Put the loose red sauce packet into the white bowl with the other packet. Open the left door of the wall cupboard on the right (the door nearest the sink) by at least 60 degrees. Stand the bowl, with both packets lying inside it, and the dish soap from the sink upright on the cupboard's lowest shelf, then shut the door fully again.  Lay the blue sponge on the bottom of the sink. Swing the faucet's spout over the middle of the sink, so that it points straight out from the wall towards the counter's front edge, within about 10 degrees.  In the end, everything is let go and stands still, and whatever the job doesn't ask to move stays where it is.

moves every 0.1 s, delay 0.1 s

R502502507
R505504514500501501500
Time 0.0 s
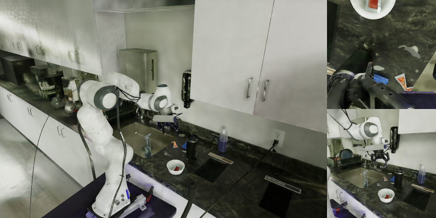C522 R513670556515599503407513535087e430567469

R511509531500503502500
R517513547501504503500
R526519565500505505500
R533525576499506507500
R542530580498506509500
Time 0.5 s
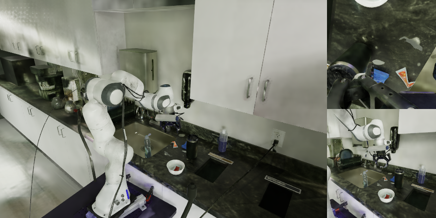C522 R518674567512599503408510537087e438568481

R548533579497506511500
R551533571496505512500
R551531563495503513500
R551526554495501513500
R551522546495499513500
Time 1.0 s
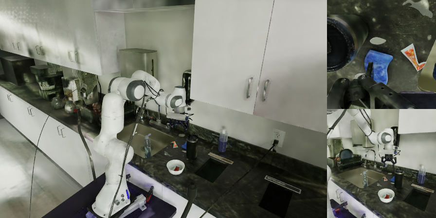C522 R534686590500600498410501543087e458576509

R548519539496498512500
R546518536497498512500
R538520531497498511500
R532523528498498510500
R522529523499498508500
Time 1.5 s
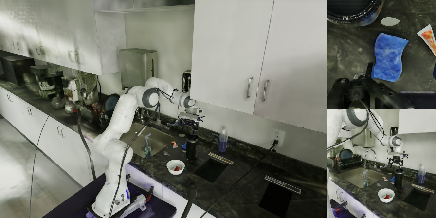C522 R550694599488599490410493543087e474592526

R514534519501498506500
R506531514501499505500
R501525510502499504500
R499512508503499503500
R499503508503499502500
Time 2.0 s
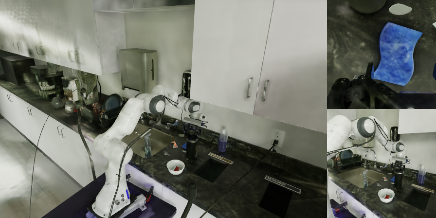C522 R554707602484598487410490542087e481603532

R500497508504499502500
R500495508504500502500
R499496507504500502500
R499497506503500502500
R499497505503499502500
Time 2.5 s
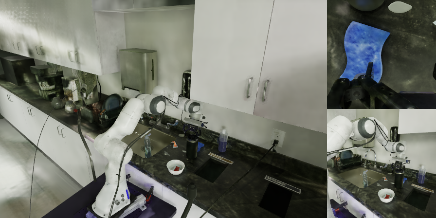C522 R554706603483598489410489542087e481604532

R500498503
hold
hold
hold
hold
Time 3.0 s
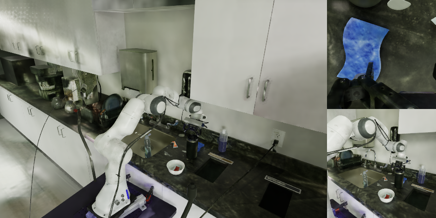C522 R554706604482598491410487541087e482604532

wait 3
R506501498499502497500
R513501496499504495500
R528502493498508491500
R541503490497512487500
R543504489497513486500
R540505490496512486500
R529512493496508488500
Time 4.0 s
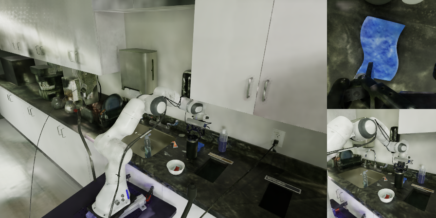C522 R564706601489599493414494550087e483606532

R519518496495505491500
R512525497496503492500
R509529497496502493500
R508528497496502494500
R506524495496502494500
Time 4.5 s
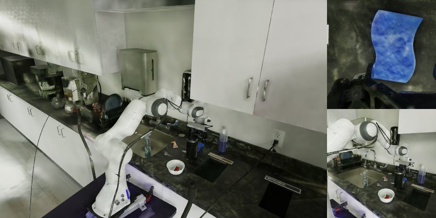C522 R567715601493599493415497553087e484609533

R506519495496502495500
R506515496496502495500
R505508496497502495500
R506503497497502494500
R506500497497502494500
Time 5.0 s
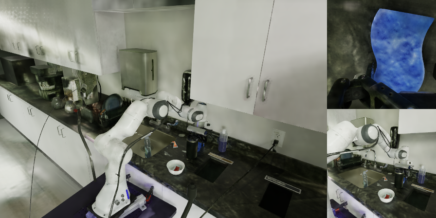C522 R567721601493599492415498553087e485612534

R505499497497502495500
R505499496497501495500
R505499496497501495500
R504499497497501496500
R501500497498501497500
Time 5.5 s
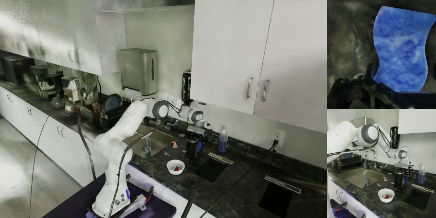C522 R568721601495600491416501553087e485612534

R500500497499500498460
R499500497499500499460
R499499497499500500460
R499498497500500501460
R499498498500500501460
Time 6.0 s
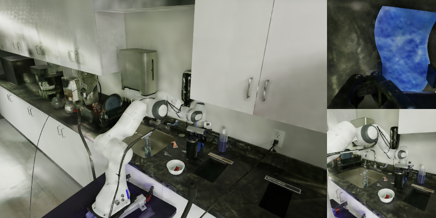C522 R569722600498599489416504554063e484612535

R498498498500500501460
R498490499500500501460
R498482499
R497468499
R496456499501501501490
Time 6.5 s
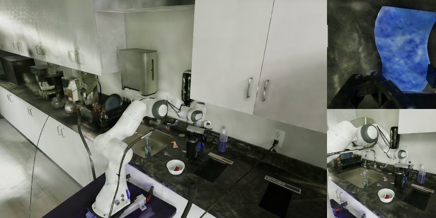C522 R569719600498599490416504554063e484610534

R494458501502502501490
R491465502503503501490
R481477504506506502490
R470487507508510502490
R457487509509512502490
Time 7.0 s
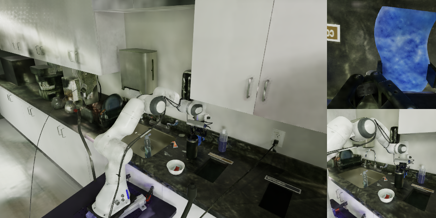C522 R568707601499600493419503558063e480603531

R446483510509514503490
R433474506507514503490
R426467502505514503490
R426467500503512503490
R431469498502510503490
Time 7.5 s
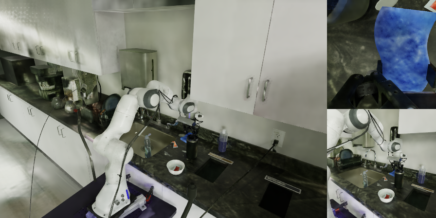C522 R547700603498600498429500570063e470591527

R439481501501508502490
R445492505500506501490
R448506513499504501490
R450516521498503500490
R450528531
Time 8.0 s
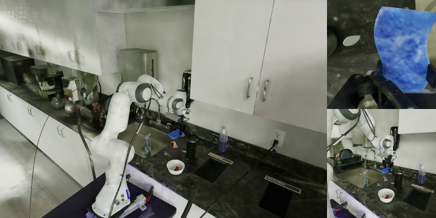C522 R524697605494600496434499576063e460583523

R450537538498500499490
R454546544498499499490
R458553548498498499490
R464558552498497499490
R468561556498497499490
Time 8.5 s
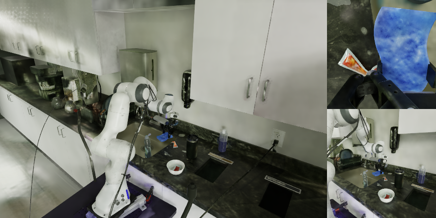C522 R503712617494600493433502574063e456588531

R471562559499497499490
R473564561499496499490
R480559554499497500490
R486555547
R496553535
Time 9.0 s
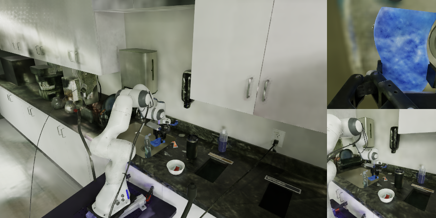C522 R490733632495599489430504571063e456602545

R503552525
R506546519
R506541516
R505533515
R504527515
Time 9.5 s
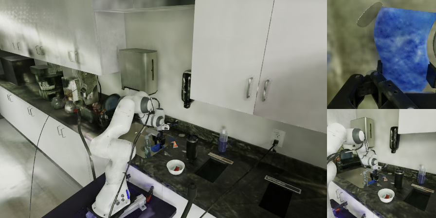C522 R489749635496599489429505570063e457614552

R504522514
R504520514
R503515513
R503512513
R503508513
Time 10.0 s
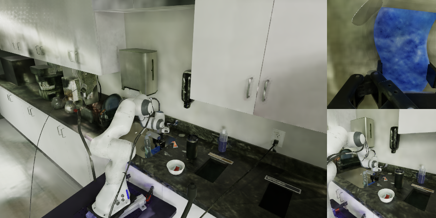C522 R490755635496599489429505570063e457618554

R503506513
R503506512
R502506512
R502506510
R502505507
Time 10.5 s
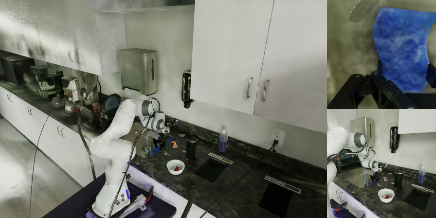C522 R490755637496599490430504571063e458620554

R501503504
hold
R498498500
R498497499
R498497498
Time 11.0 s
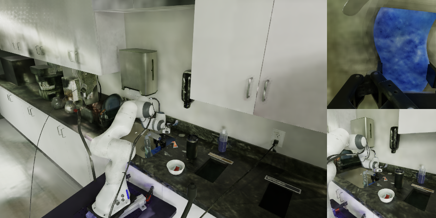C522 R491757639495599491430503571063e459622555

R498498497
R498498497
R499498497
R499498497
R499498497
R499498498
R499498498
R499497498
R499497499500499500525
R499497499500499500525
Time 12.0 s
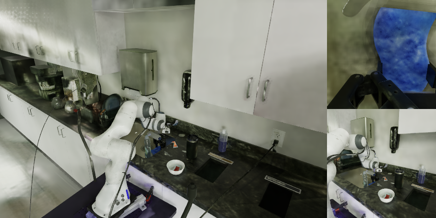C522 R490757638495599490430503571063e459622555

R499498498500499500525
R499499498500499500520
R499493498500499500508
R500485498
R500468498
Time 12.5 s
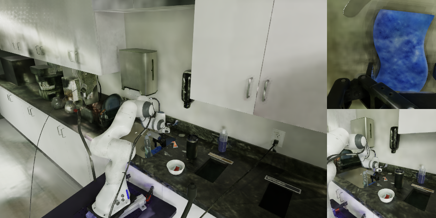C522 R490755639495599490430503571087e458619554

R500453498
R500435496500498498500
R500423494501496496500
R498416493502494494500
R496414491503492492500
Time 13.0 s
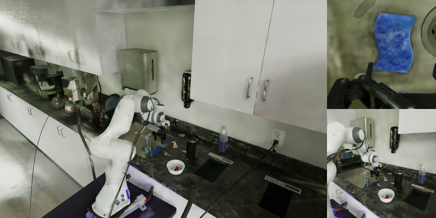C522 R490733640496600492429503570087e455607548

R492415492504491490472
R490417494506491489472
R485419499508492488473
R483420504510493488487
R479422510513494487500
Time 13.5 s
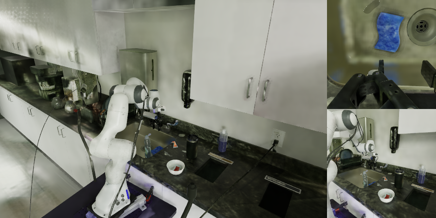C522 R484700640507600500422505563060e447588534

R477423516516495486500
R474424521519496486500
R471425524520496486500
R470428527521497487500
R469431529521498488500
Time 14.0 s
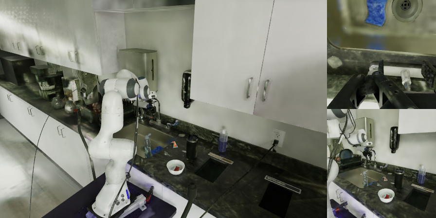C522 R472670647521595522420504559060e440577520

R472440529520498489500
R474448528519499490500
R482462524515499492500
R488472520512499494500
R496484515508500495500
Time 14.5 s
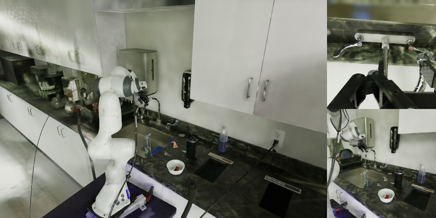C522 R460652655530586541419500559060e437573513

R501491511505500496500
R504494509504500497500
R504495509503499498500
R504495509503499498500
R503495509503499498500
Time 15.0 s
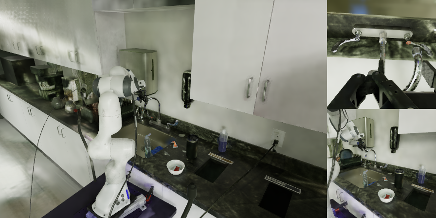C522 R460650656531585543419500559060e436572512

R502496507503499498500
R501498506
R500500504
R500501503
R500502502
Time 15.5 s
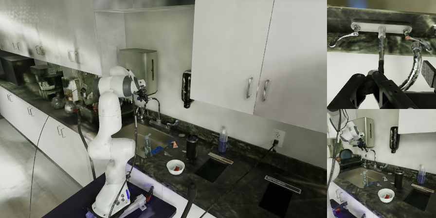C522 R461649657532583545419500558060e436572512

R500502502
R500502502
R500502502
R501502502
hold
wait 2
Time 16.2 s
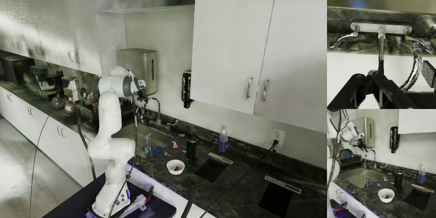C522 R461650658532583545419500558060e436573513

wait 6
R496499508
R492499516
R487502529
R484506539
R490519541
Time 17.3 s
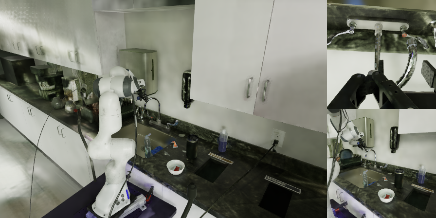C522 R458649663532582547418499558060e436575517

R497529540
R506539536498502501500
R513544532
R516536524
R517527516
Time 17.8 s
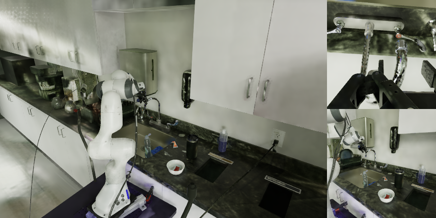C522 R459662675534583545419501558060e435582529

R518514502
R517504490
R516498479
R513498471
R512499463
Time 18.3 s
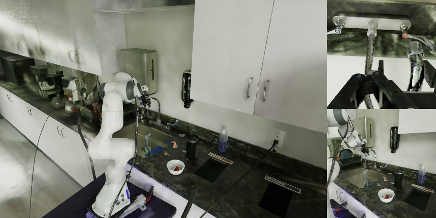C522 R465666676534582546420500559060e437584532

R514498457
R518498454
R522498453
R524498456497499500500
R525497460497498499500
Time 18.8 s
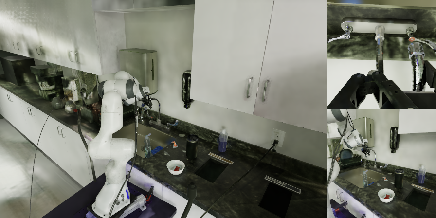C522 R469666668533582546420498560060e438580527

R520497468497498499500
R515497475
R510498481
R508498484
R507498485
